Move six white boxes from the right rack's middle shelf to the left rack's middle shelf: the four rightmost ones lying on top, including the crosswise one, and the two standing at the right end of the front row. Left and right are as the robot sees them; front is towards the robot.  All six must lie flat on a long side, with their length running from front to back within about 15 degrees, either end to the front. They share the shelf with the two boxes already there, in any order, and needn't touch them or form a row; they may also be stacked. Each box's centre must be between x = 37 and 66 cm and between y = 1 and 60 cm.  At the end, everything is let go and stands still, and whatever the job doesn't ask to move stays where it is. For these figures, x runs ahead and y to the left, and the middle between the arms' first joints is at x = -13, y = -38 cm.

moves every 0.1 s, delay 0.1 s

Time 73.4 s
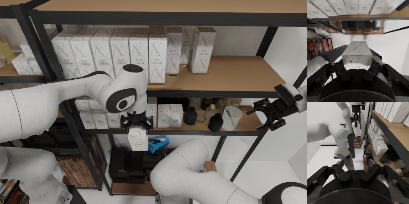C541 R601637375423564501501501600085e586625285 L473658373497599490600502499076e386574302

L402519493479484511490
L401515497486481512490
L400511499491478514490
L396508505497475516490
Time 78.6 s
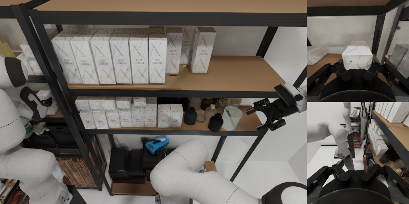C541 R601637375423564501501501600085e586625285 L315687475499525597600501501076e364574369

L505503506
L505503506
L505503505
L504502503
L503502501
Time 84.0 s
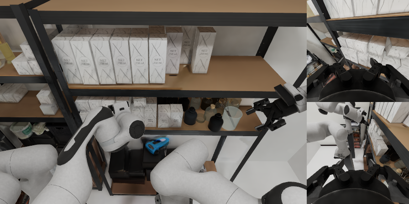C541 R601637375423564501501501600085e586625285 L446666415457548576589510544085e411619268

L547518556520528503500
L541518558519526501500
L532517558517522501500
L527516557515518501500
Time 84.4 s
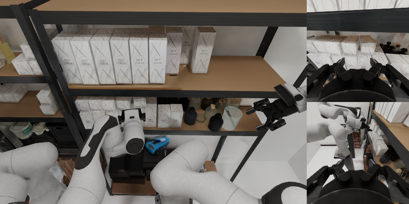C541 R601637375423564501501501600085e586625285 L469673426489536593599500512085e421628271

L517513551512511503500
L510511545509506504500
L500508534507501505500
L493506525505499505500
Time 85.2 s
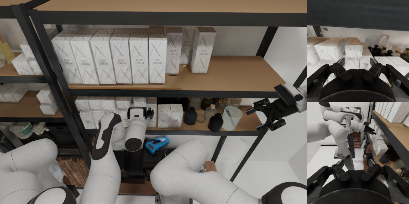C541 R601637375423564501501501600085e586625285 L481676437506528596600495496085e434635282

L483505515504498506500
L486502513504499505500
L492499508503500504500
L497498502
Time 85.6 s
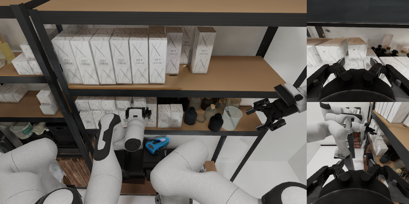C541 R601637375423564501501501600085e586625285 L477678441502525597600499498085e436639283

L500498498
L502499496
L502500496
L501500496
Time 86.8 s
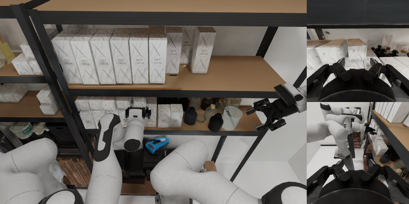C541 R601637375423564501501501600085e586625285 L477677441503524597600500497085e436641283

hold
hold
hold
hold
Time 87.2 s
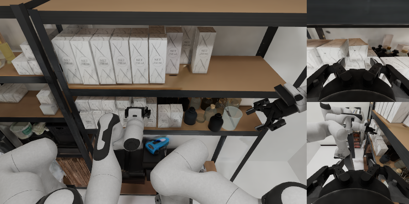C541 R601637375423564501501501600085e586625285 L476677441503525597600500497085e436639284

hold
L501501510
L501501520
L500501529
L501501536
L505502532
L508503525
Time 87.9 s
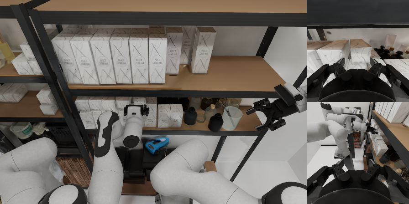C541 R601637375423564501501501600085e586625285 L473676447501524597600501499085e439639287

L512504517
L514505511
L519505510
L523505511
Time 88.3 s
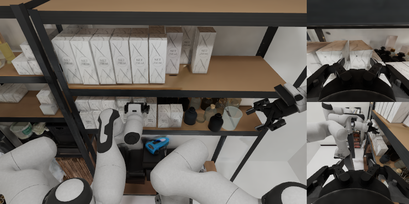C541 R601637375423564501501501600085e586625285 L475676449501524597600501498085e441639290

L520505513499500499500
L514505515500497500500
L507504520500489500500
L502503524501481500500
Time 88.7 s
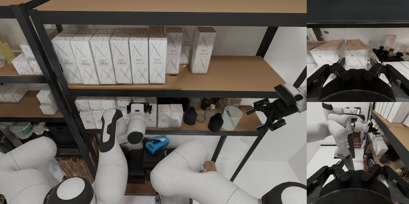C541 R601637375423564501501501600085e586625285 L477677450500525597600501500085e442640291

L503500524502481500500
L507499523504485500500e511528518
L507500521506491499500e510526516
L505501519506496500500
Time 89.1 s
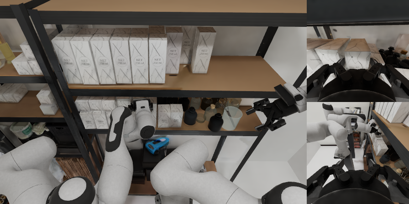C541 R601637375423564501501501600085e586625285 L477677453481529594598501519085e443641293

L504500516506498501500
L503499513506499501500
L505499512506499501500
L505499511506499501500
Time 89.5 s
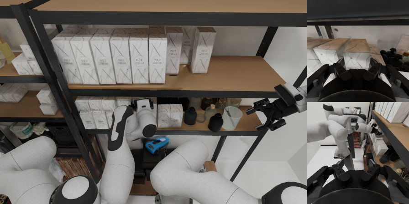C541 R601637375423564501501501600085e586625285 L476678455480529594598500520085e444643294

L505499511505499501500
L504499509504500501500
L503499505
L503499502
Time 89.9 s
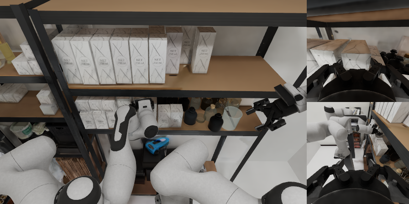C541 R601637375423564501501501600085e586625285 L477678457479524595598501522085e445646296

L502499499
L502499498
L501500498
L500500498
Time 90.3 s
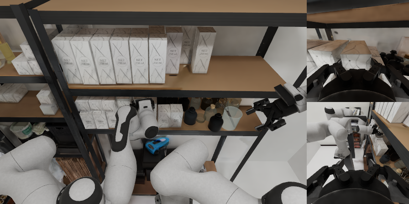C541 R601637375423564501501501600085e586625285 L478677458479523595598500521085e445648296

L500500498
L500501498
L500501498
L499501498
L499501498
L499501498
L498501498
L498501498
L498501499
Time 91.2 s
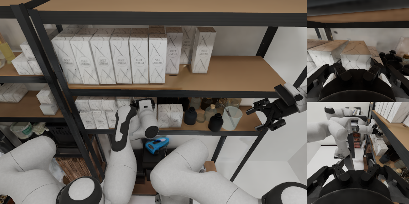C541 R601637375423564501501501600085e586625285 L478677457480524595598500521085e445647296

L497501499
L497501499
L497501499
L497501499
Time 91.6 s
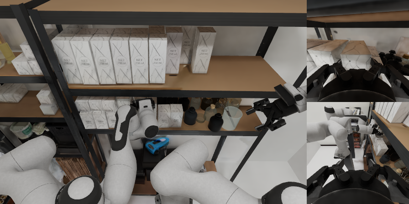C541 R601637375423564501501501600085e586625285 L478677457480524595598499521085e445646296

L498501499
L499501499
hold
hold
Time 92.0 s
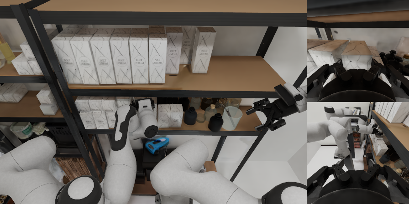C541 R601637375423564501501501600085e586625285 L478677457480524595598500521085e445646296

hold
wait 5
L500500500500500500470
L500499500500500500470
L500498500500500500471
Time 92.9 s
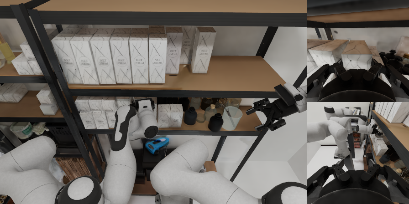C541 R601637375423564501501501600085e586625285 L478677457480524595598500521075e445646296

L500497500500500500480
L502491493500500500480
L504485485500500500480e493486488
L507481467499499500490e484480474
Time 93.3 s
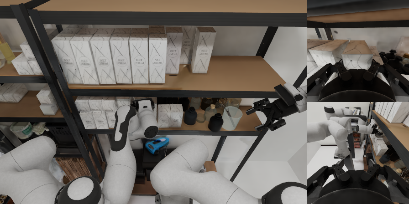C541 R601637375423564501501501600085e586625285 L478677456480524595598501520075e443645294

L510477451
L510474436495498499490
L510472427492498499490
L508472421488497499490
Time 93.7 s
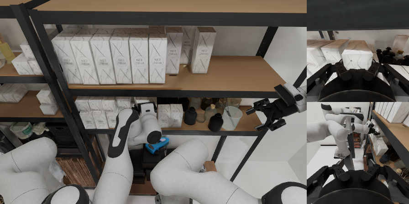C541 R601637375423564501501501600085e586625285 L482674443480527594598503520075e438640286

L507473419484497500490
L503473417480497500490
L499473416477496499490
L479473422471492494490
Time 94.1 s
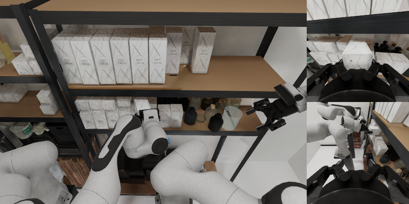C541 R601637375423564501501501600085e586625285 L484668416477541588597507522075e422627273

L462473428467488490490e438430494
L440476447464484485490e439433502
L425482461462481481490
L416487478465478478490
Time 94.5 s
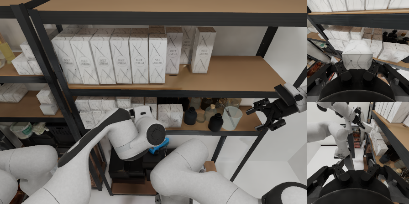C541 R601637375423564501501501600085e586625285 L468660394470571564593508535075e403608270

L414490487467477476490
L416491493472478475490
L419490495475479476490
L421489497479482477490
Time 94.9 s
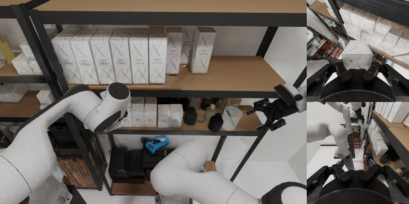C541 R601637375423564501501501600085e586625285 L438659393474592529583505555075e390596273

L423487498482484478490
L424486500486487479490e493506493
L423484502489489480490e502507494
L419482505492492484490
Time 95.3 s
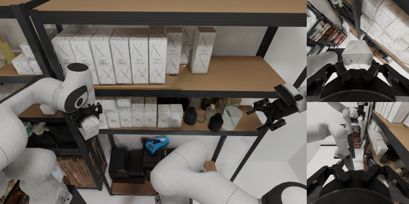C541 R601637375423564501501501600085e586625285 L412660393490599504575505566075e385592276

L414480509494494487490
L411480510495496489490
L411481512496498491490
L412483514496500492490
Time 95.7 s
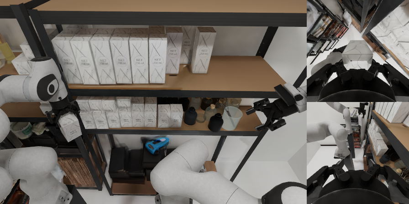C541 R601637375423564501501501600085e586625285 L385660395501600495573503568075e386588280

L412485517495502493490
L412486521496504494490e500460557
L409484528497505495490e493457566
L406484533498506497490
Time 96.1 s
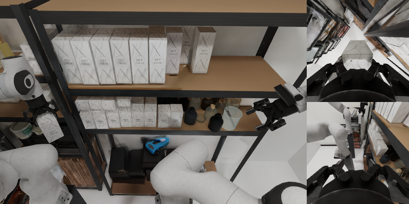C541 R601637375423564501501501600085e586625285 L359662397507599488577502564075e387581291

L403484535499507499490
L403485539501510500490
L402486541503511501490
L402487544506514502490
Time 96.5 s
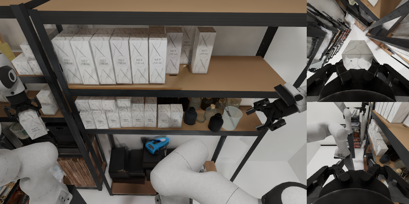C541 R601637375423564501501501600085e586625285 L337663404507599486583502555075e382572306

L401487546509516503490
L402487550514520505490
L403487553518523506490
L407485554528523508490
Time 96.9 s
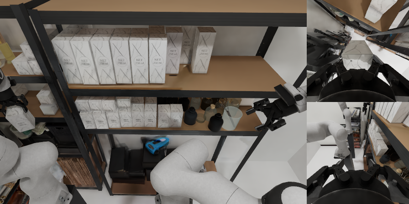C541 R601637375423564501501501600085e586625285 L312666416503600494593499536075e372567323

L412483555537522508490
L428478548544517506490
L441474539546513506490
L456471529545507506490
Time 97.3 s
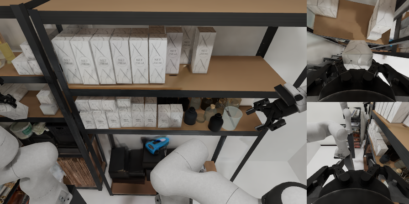C541 R601637375423564501501501600085e586625285 L289668432501596528599496510075e365566332

L467470522544504505490
L475469517542501504490
L478468515541500504490
L480465513539498504490
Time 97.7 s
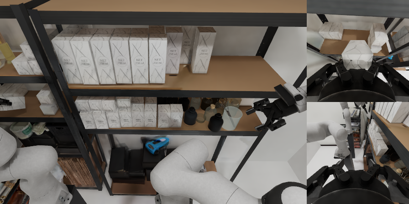C541 R601637375423564501501501600085e586625285 L281667438502573568600497500075e359567332

L482463511538497504490
L485463510531497502490
L487463508526498501490
L487464508519498500490
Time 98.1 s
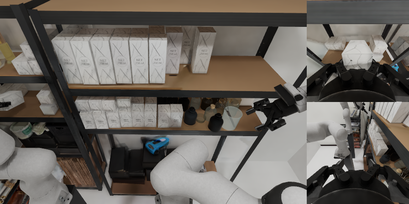C541 R601637375423564501501501600085e586625285 L279666439500554584600500500075e356568331

L487465508515498500490
L487466508512497500490
L487467508511497500490
L487467507510497500490
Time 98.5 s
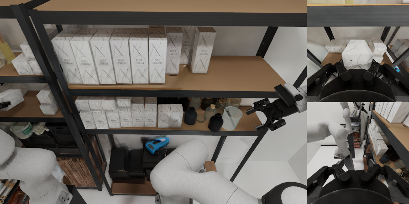C541 R601637375423564501501501600085e586625285 L279666439501550586600500499075e356568331

L487467507510497500490
L488469506509498500490
L491474504508498500490
L495484502505499500490
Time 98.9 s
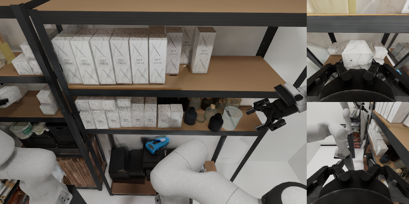C541 R601637375423564501501501600085e586625285 L276659441499544590600500502075e356568329

L500493500
L502500500
L503504500
L503506500
